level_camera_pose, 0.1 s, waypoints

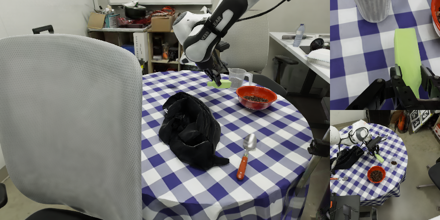R 235 367 837, 54 82 19, 33 0 -94, 30. Camera 439, -1 52 85, 100 1 0
R559592459554582519533500406030

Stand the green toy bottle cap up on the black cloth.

R556590460527596509530500405000
